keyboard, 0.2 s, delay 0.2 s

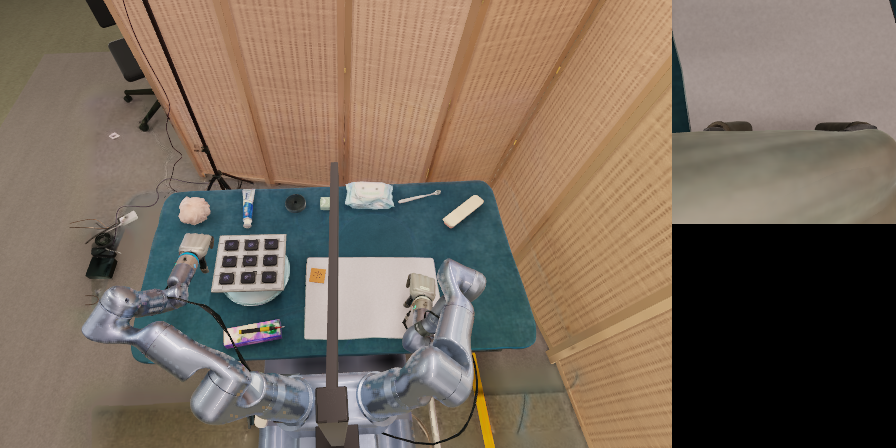R 227 1204 474, -46 88 10, 22 0 98, 57, tips -21 88 126, -35 133 145, -32 80 87, -47 77 77, -62 78 66. L -431 1099 563, 12 99 1, 2 -2 100, 76, tips 2 76 133, 16 142 144, 24 77 98, 36 78 78, 52 78 69. Camera 1287, -1 85 53, 100 1 0

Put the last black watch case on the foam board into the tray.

R> z4 L> a2 r1 s5 z6
